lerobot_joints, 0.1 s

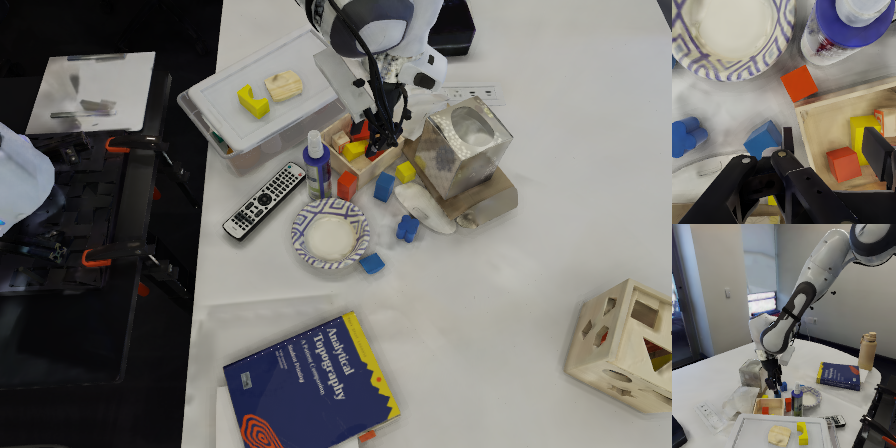R joints -1 46 12 -103 -19 136 -1, 576 97 133, -19 -10 -98, -39 92 -2, 54. Camera 493 -391 783, 3 44 -90, 100 -8 -1
{"j1.pos": -1.0, "j2.pos": 46.5, "j3.pos": 11.8, "j4.pos": -102.8, "j5.pos": -18.6, "j6.pos": 135.5, "j7.pos": -1.1, "grip.pos": 61}

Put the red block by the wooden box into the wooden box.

{"j1.pos": -1.8, "j2.pos": 45.7, "j3.pos": 12.8, "j4.pos": -103.6, "j5.pos": -22.3, "j6.pos": 132.9, "j7.pos": -11.4, "grip.pos": 68}
